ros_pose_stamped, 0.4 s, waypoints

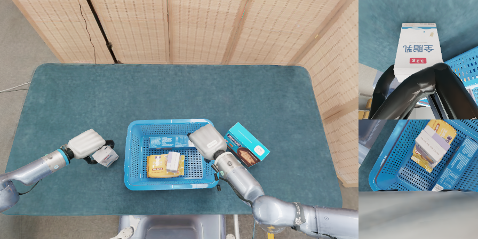R 391 -94 189, -17 22 -96, 81 58 -1, 67, tips -23 86 127, -34 140 136, -34 78 85, -46 79 69, -62 78 62. L 383 268 94, -33 -37 -87, 75 -66 0, 69, tips 24 85 126, 39 143 134, 37 79 83, 48 81 66, 63 82 57. Camera 230 -16 856, 38 -1 -93, 3 -100 2
right_pose: {position: {x: 0.3906, y: -0.0945, z: 0.1890}, orientation: {x: -0.454, y: -0.880, z: -0.059, w: 0.129}}
right_gripper: {position: 0.0667}
right_thumb: {thumb_x: -0.0228, thumb_y: 0.0856, thumb_z: 0.1269}
right_index: {index_x: -0.0337, index_y: 0.1401, index_z: 0.1363}
right_middle: {middle_x: -0.0344, middle_y: 0.0781, middle_z: 0.0854}
right_ring: {ring_x: -0.0465, ring_y: 0.0789, ring_z: 0.0694}
right_little: {little_x: -0.0619, little_y: 0.0783, little_z: 0.0619}
left_pose: {position: {x: 0.3834, y: 0.2683, z: 0.0942}, orientation: {x: 0.882, y: 0.396, z: -0.235, w: 0.104}}
left_gripper: {position: 0.0695}
left_thumb: {thumb_x: 0.0243, thumb_y: 0.0854, thumb_z: 0.1262}
left_index: {index_x: 0.0389, index_y: 0.1425, index_z: 0.1344}
left_middle: {middle_x: 0.0373, middle_y: 0.0789, middle_z: 0.0831}
left_ring: {ring_x: 0.0476, ring_y: 0.0811, ring_z: 0.0656}
left_little: {little_x: 0.0631, little_y: 0.0817, little_z: 0.0570}

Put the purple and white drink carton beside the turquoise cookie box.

right_pose: {position: {x: 0.3776, y: -0.0547, z: 0.1829}, orientation: {x: -0.315, y: -0.937, z: -0.045, w: 0.146}}
right_gripper: {position: 0.0754}
right_thumb: {thumb_x: -0.0228, thumb_y: 0.0858, thumb_z: 0.1267}
right_index: {index_x: -0.0337, index_y: 0.1399, index_z: 0.1363}
left_pose: {position: {x: 0.3844, y: 0.2693, z: 0.1499}, orientation: {x: 0.880, y: 0.400, z: -0.235, w: 0.106}}
left_gripper: {position: 0.0760}
left_thumb: {thumb_x: 0.0243, thumb_y: 0.0856, thumb_z: 0.1260}
left_index: {index_x: 0.0389, index_y: 0.1422, index_z: 0.1344}
